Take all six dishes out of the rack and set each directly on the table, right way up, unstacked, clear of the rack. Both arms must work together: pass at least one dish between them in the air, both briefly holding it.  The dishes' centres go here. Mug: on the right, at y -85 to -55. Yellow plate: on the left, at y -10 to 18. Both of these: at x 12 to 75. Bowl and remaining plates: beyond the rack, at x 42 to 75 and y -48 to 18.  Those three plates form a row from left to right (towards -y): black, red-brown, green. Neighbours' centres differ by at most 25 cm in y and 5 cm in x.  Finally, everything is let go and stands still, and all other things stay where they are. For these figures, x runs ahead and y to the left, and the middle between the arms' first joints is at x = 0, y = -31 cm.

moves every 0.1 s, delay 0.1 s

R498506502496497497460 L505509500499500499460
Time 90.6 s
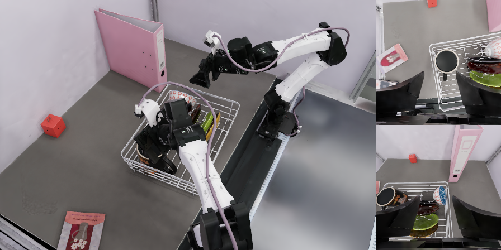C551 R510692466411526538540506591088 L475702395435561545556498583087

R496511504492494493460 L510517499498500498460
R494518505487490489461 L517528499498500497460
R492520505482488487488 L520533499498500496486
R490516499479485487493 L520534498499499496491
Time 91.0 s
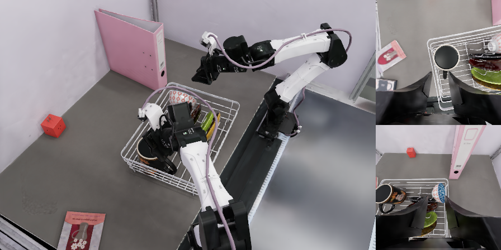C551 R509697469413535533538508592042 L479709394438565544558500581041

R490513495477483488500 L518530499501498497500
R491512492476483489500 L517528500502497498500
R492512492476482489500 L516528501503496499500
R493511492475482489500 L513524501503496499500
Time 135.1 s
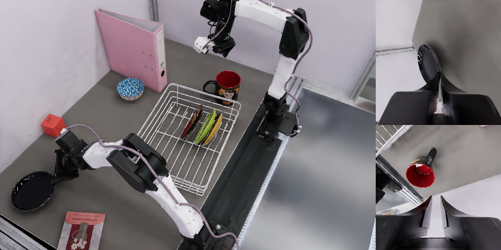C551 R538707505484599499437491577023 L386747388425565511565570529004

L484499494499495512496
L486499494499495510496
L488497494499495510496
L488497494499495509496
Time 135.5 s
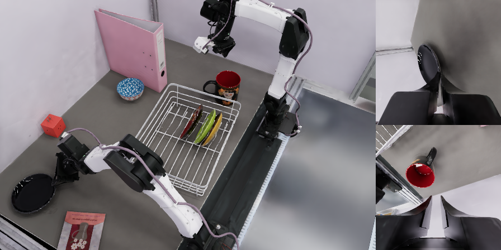C551 R538707505484599499437491577023 L385752388423562511563572530004

L490499493498495508496
L491501493498496507496
L493503493498496506496
L494506493498496505496
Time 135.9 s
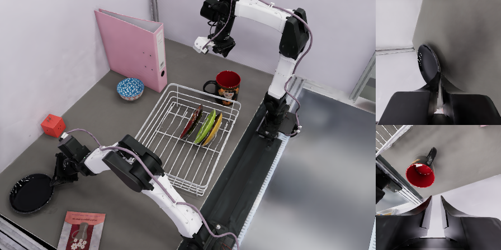C551 R538707505484599499437491577023 L383752388420559511560574531004

L495508492498496504496
L497507492497496503496
L498506492497496502496
L499506492497497502496
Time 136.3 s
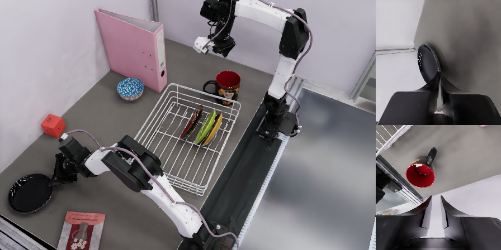C551 R538707505484599499437491577023 L382753388419557511557575532004

L499506492497497501496
L499505492497497501496
L499505492498496501496
L499505493498496501496
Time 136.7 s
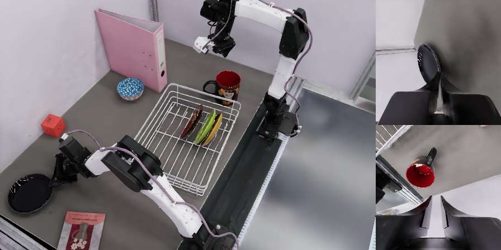C551 R538707505484599499437491577023 L382753388418557511557576531004

L500505493498497501496
L501504494
L502504496
L502504497
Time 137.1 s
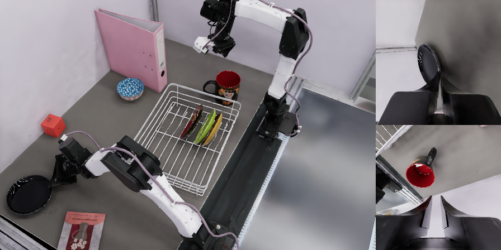C551 R538707505484599499437491577023 L382753387417555508555578531004

L502504498
L502504498
L502503499
L502503499
L502503499
L502503499
L502503499
L502503499
L502503499
L502503499
L502503499
L502503499
L502503499
L502503499
L502503499500500498528
L501503499500500498528
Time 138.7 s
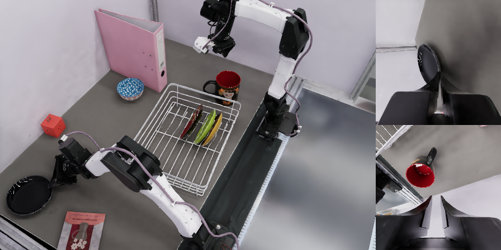C551 R538707505484599499437491577023 L382753387417555508554578531005

L501502500500500499525
L503506503500502497500
L510502503500502496500
L516498502500502496500
